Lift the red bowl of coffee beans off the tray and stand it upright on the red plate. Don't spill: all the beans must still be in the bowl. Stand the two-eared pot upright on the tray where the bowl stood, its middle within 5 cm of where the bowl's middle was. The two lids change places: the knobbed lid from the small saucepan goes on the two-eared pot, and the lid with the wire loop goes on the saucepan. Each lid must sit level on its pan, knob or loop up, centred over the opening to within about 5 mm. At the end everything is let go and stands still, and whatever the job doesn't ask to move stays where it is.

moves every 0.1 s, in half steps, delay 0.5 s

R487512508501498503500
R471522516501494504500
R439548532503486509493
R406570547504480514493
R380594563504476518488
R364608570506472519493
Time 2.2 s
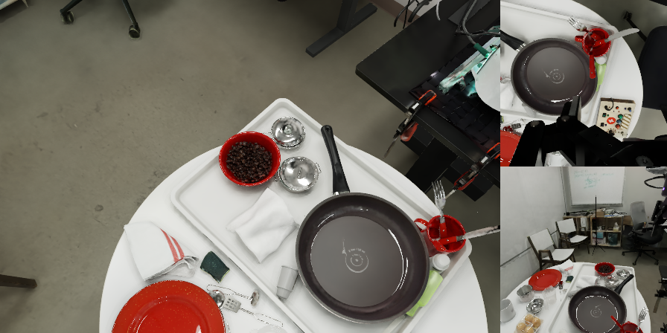C563 R624638336498599486586494449088e690558446

R359614575508470522488
R357616574508468522494
R357616574508468520489
R357618574510468520494
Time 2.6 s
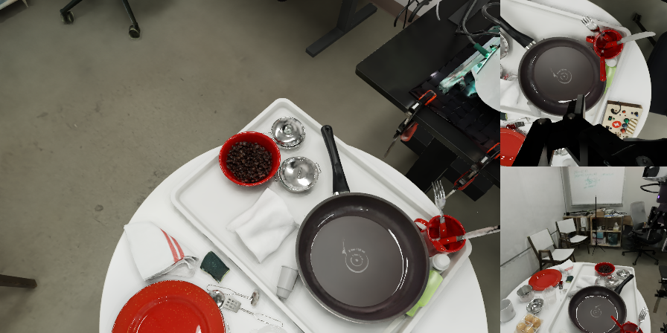C563 R614646342494599488589500455079e689556444

R354620575510468520487
R354622575510468520492
R352626577512468521487
R347626577513468519493
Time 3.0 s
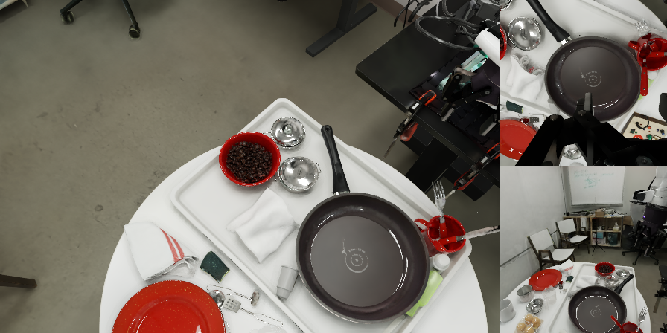C563 R594662353485598489594511468067e683550434

R344626576513468519489
R339630577514466522494
R337634576514466522489
R341638571510466520494
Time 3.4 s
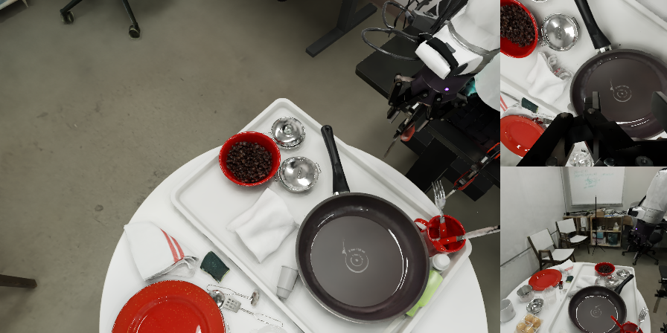C563 R576678364475596488596522483051e665545419

R351652560508466522487
R361662548508464522493
R387668527508464522494
R408668516508466522500
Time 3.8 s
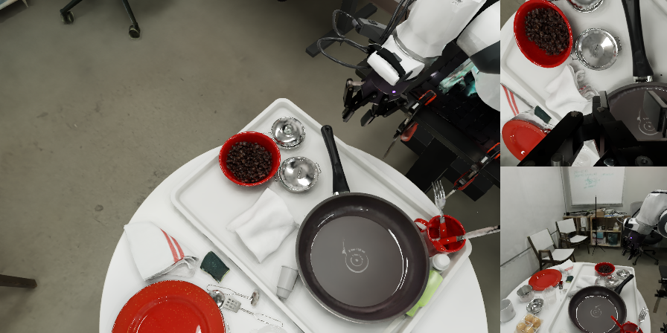C563 R555693376467594490594533499040e637548405

R433640505504472518500
R449610500503478516500
R460562499502486513500
R467524497499492510500
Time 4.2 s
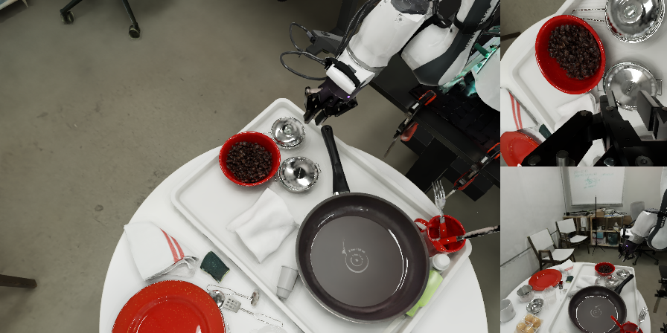C563 R538713386460591489590541514028e609564399

R474498502499496508500
R478488503499498508500e498502512
R483488501500500506500
R487490500
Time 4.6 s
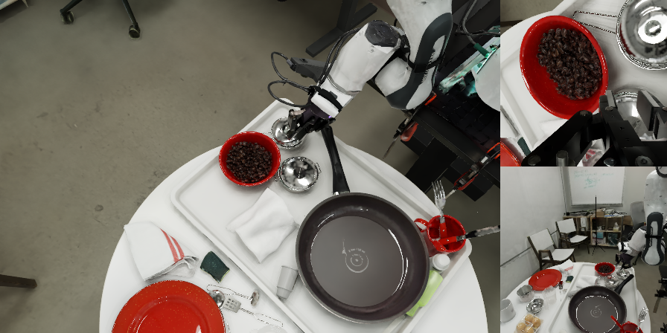C563 R532733386457589486585545526028e593582397

R492492499
R495494503
R497496503
R497496503
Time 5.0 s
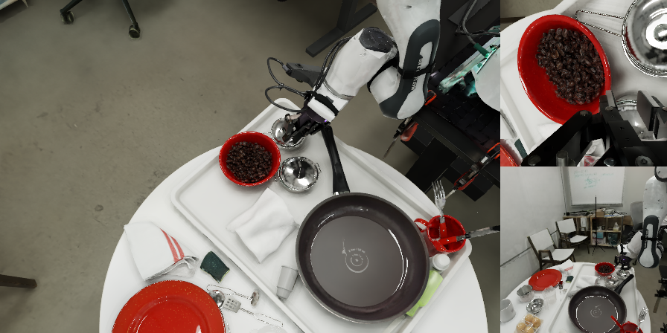C563 R530734386455588486584547527028e591585401

R498496499
hold
R499498497
hold
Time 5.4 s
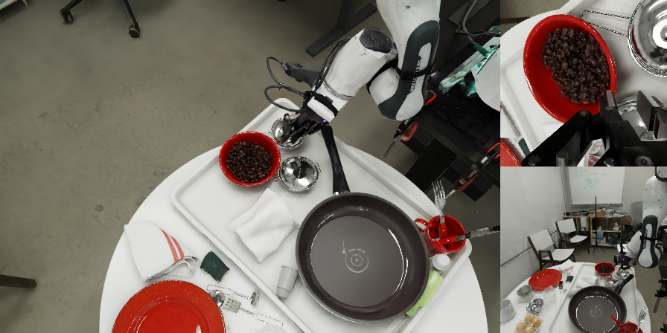C563 R529733386454588486584548527028e591585401

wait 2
R492510497
R485520495
R479532493
R475544492
R476554490
R476558490
R476558490e475556504
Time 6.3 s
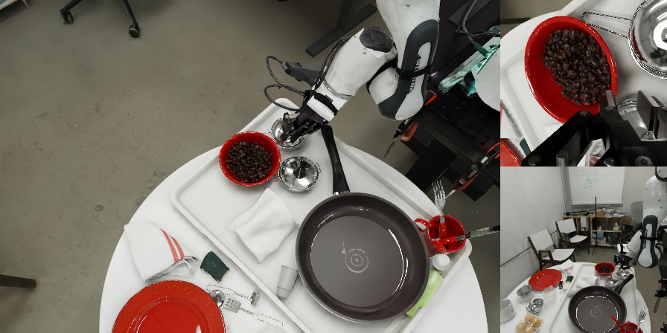C563 R528733386454587485583548526028e590586401

R475558492e475556504
R477556492
R482554496
R489546501
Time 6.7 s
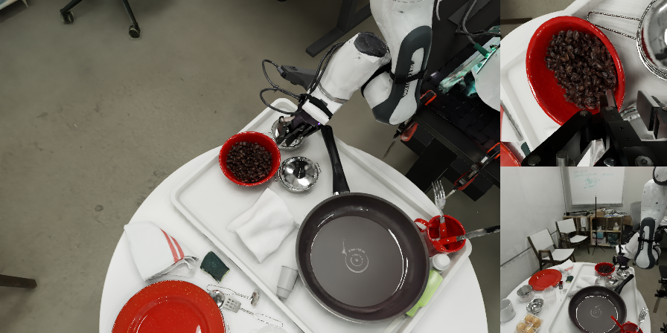C563 R525737385453587485583549526028e588589401

R496536501
R500528500
R502524501
R504522501
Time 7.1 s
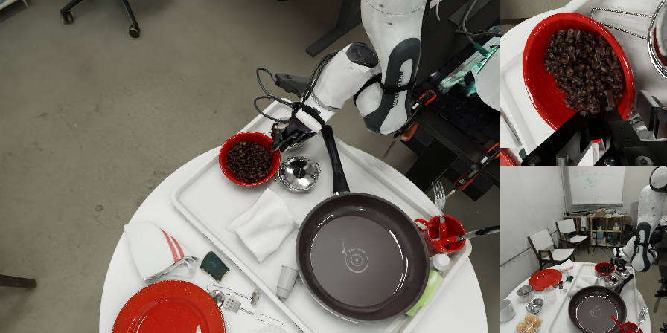C563 R522742384452587485583550526028e586595401

R506522502
R506520502
R506516502
R502510501501500496472e497504514
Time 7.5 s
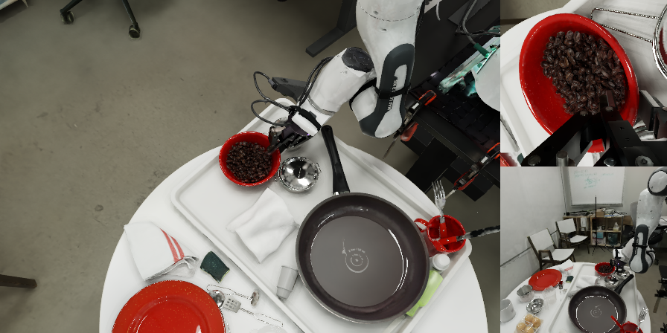C563 R520744384452586485582550526028e585598401

R500504500501500498472e499500515
R500498500500498500475
R501496503500498500485
R503498503500500500492
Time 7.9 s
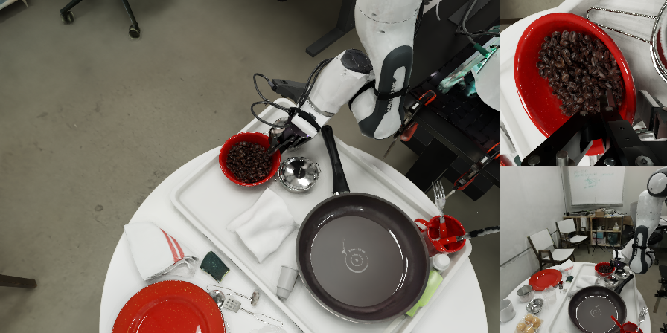C563 R521746384453587485583549526028e584599402

R504498501500500500492
R504498499500500500492
R504498499
R504498499
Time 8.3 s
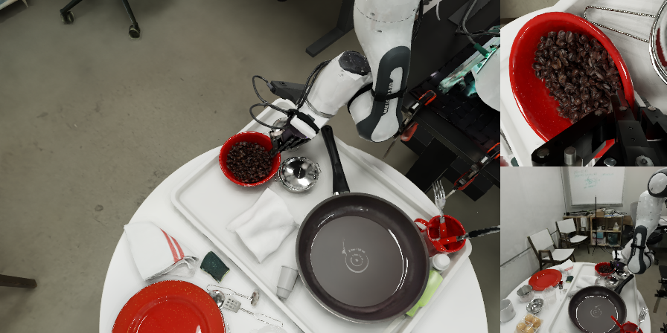C563 R521747384453587485583549526008e584599403

R504498499
R504498499
R504498499
R504498499
R504498499
R504498499
R504498499
R502498501
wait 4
R498482499
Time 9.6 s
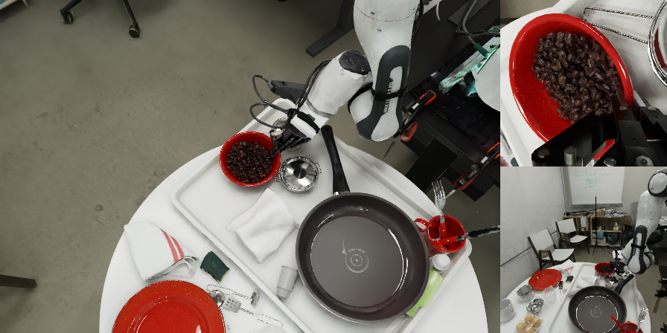C563 R521747384454587485583549526007e584599403

R497466497
R494432492
R488402485499500504492
R479384468
R476378452499500504492
R467400421499496502492
R460426394499492502492
R450456365500490500492
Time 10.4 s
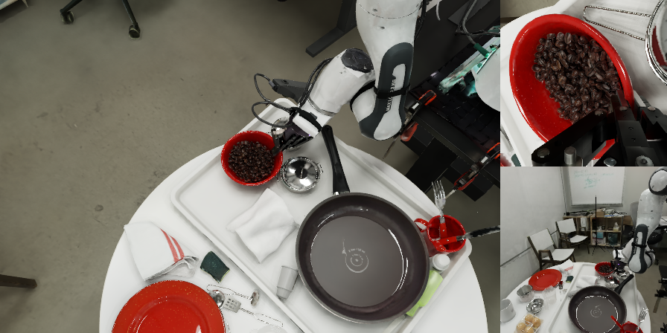C563 R521741383453587485582550527007e587593403

R437478348499490502492
R425490340499490502492
R416496337497490503492
R409504338499490504492
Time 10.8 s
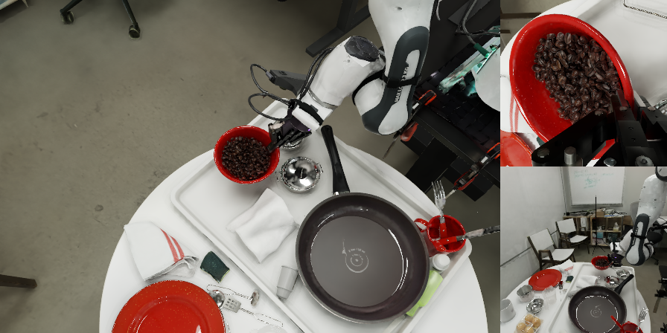C563 R518728375452586483581551529007e591585399

R404510341498492506492
R401512342498492506492
R401512338498492506492
R401512336498492506492
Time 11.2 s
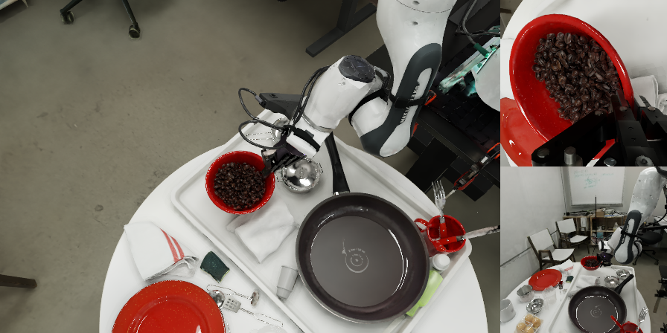C563 R513725352454586480579550534007e594584389

R399510335497492508492
R400514333497492508492
R402520334497494508492
R409536351497494508492
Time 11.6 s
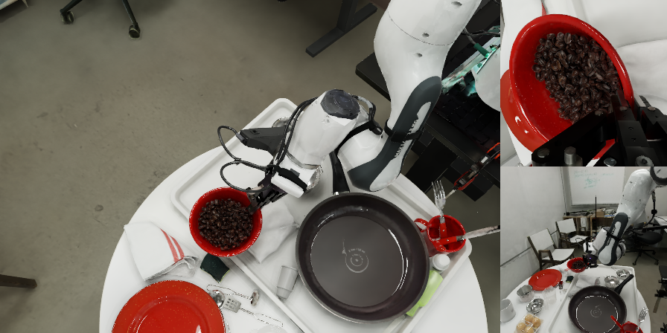C563 R504725329455586476577551540007e594591378

R416548368496494507492e493666459
R427564391496496507492
R432576407495496509492
R442570428497496509492
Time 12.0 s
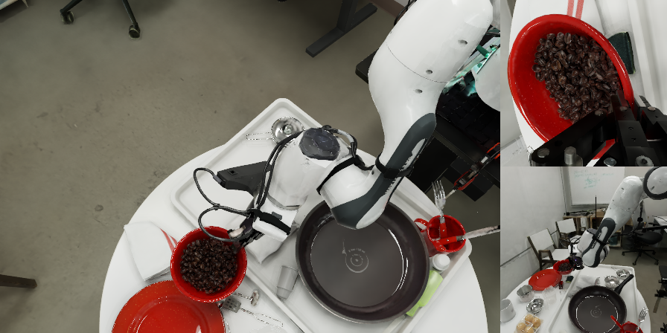C563 R495726307457586473573551545007e594602369

R453560440497496509492
R463536454497498509492
R468512464497500509492
R474496470497500508492
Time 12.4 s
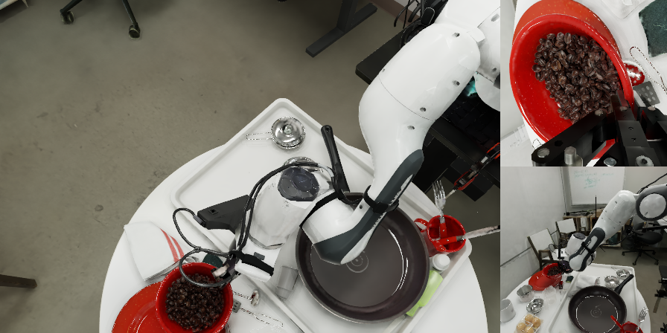C563 R489733292458586471572551548007e594618364

R479490474498500506492
R484488478
R488490479
R489490482
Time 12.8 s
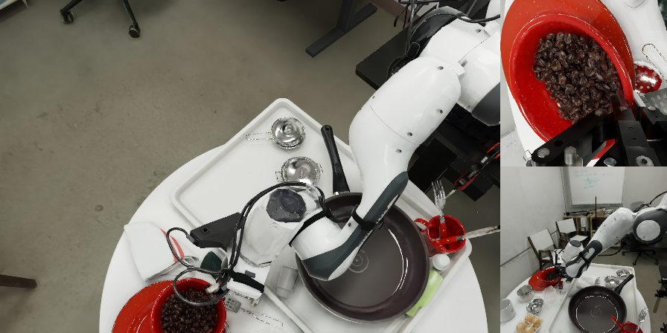C563 R485742288458585470570552548007e594633364

R489486484
R487484487
R488484492
R492488497
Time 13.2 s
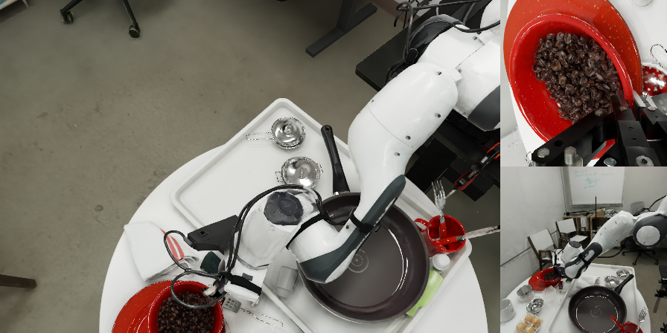C563 R484743287457585469570552549007e595637364

R496494501
hold
R503504505
R503504505
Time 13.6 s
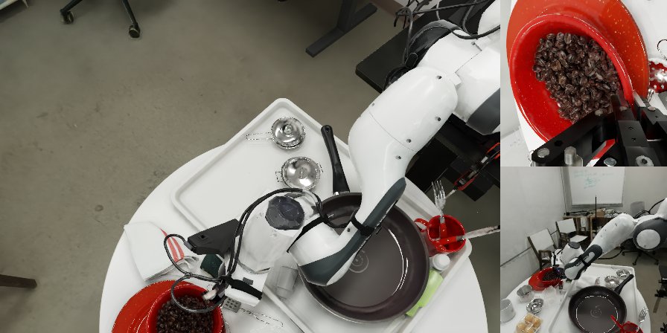C563 R483741284456584469569554548007e595640364

R501502504
hold
hold
hold
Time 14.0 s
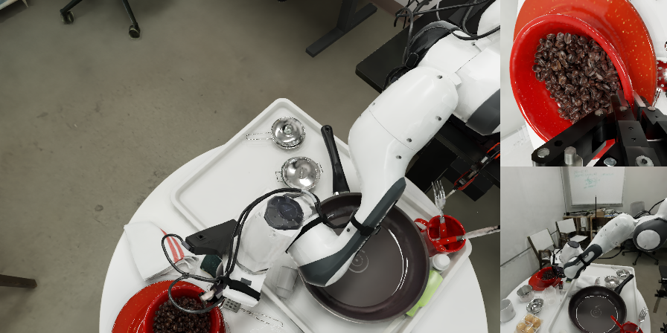C563 R483741284456584468569555548007e595640364

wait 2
R502506501
R502512501
R502516501
R502520501
R499520497
R497514497
R495514496
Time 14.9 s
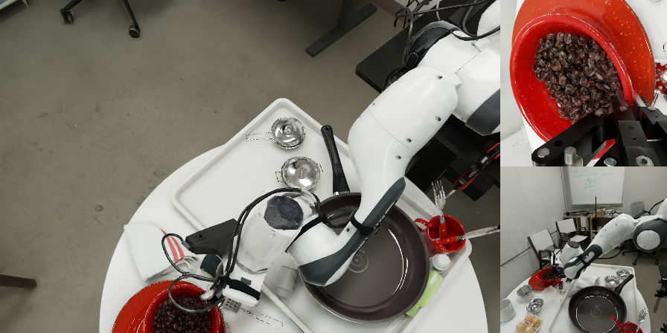C563 R483741285456584469569554548007e595640364

R494514494
R494514494
R494514494
R496516494
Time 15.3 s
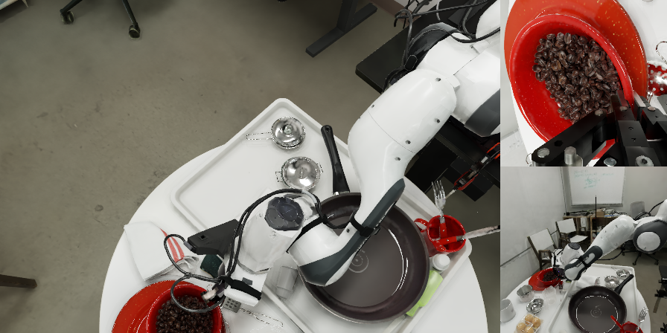C563 R483744285456584469569554548007e596642364

R497518497
R499522497
R501524498
R502522501
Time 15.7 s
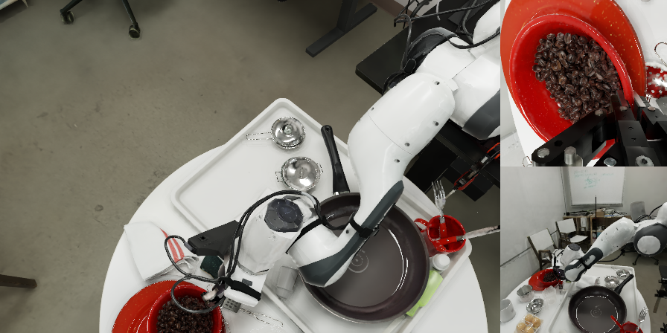C563 R483746285456584469569554548007e596645364

R504522501
R506520502
R506518502
R508518503
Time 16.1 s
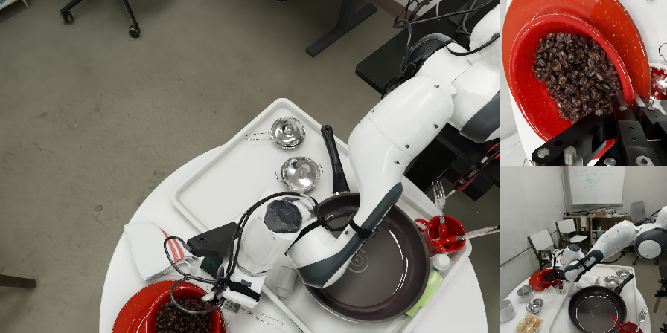C563 R482746284455584469569555548007e597649365

R507516504
R507516504
R505514504
R500500500
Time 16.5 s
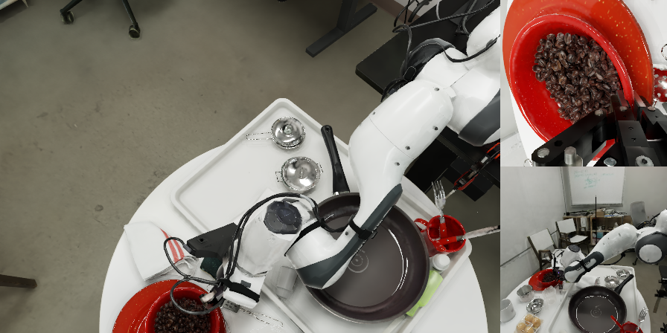C563 R482747284455583468569555547007e598652366

hold
hold
hold
hold
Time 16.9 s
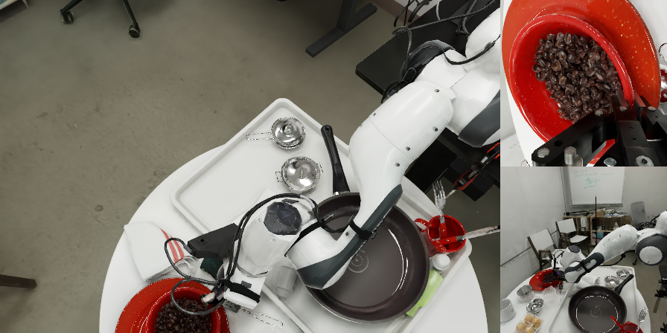C563 R482748284455584469569555548007e599654366

R500500500500500500524
R500500500500500500524
R500500500500500500523
R500498500499500502513
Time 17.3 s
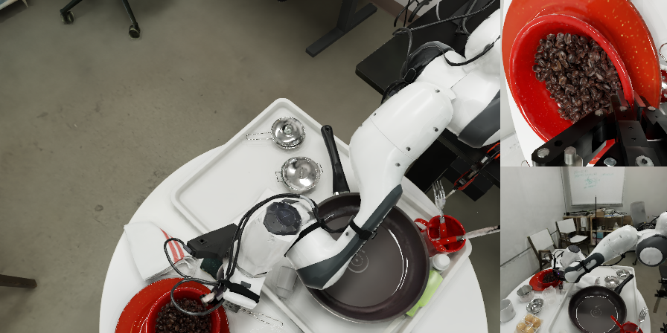C563 R482748284455584469569555548007e599654366

R496494499499500502505
R498494499
R505482504
R512472508
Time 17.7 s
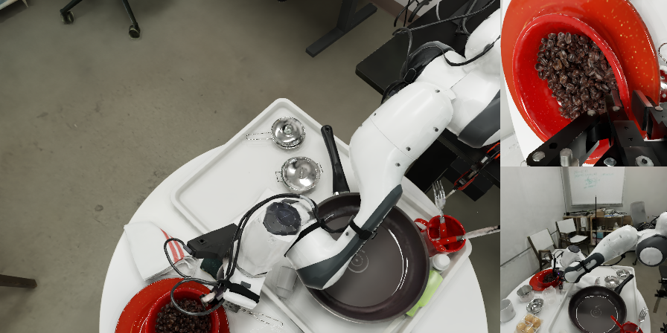C563 R483748284456584469569554548027e599654366

R518458515
R527448520
R539426528503506492500
R551410536504510489500
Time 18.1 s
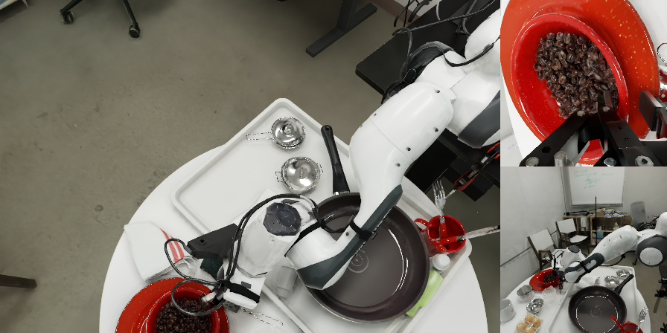C563 R482748284455584469569555548032e599652366

R565398558506516483500
R579392579507520479500
R590418621506522475500
R598444655507524473500
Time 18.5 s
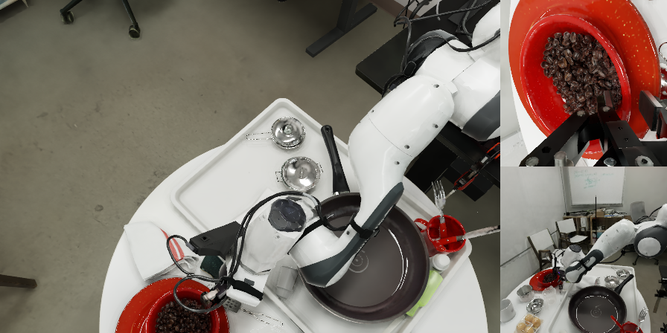C563 R484742285454583468569556546032e596638364

R603470682507526473500
R606484694505528472500
R606486694505528474500
R604484687505526474500
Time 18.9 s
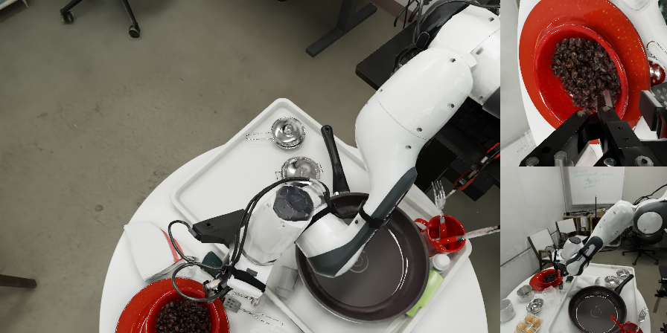C563 R487731292457586474575550542032e595619364

R603480678502526475500
R601476671502526475500
R600476667502524475500
R599478662500524475500
